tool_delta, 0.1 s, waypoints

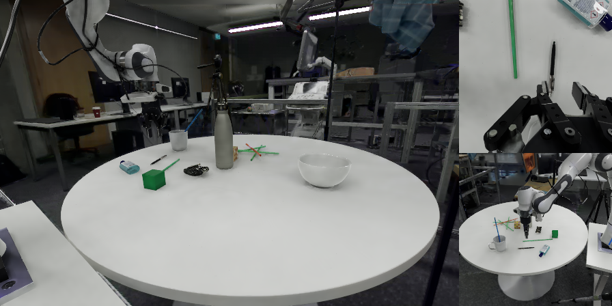R -322 185 939, 2 100 0, -97 2 23, 40. Camera 304, -1 28 96, 100 3 0

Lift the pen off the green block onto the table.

R509502495498501499499
